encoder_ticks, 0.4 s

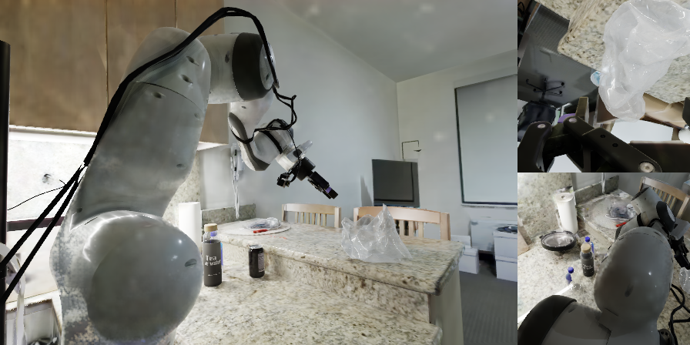R joints -1 17 26 -94 -55 107 96, 686 93 496, 36 -60 -71, 80 59 -9, 88. Camera -89 -318 567, 71 70 3, 70 -71 -4
2032,2247,2348,978,1427,3271,3135,88

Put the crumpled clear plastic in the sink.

2026,2290,2363,1026,1395,3284,3186,88
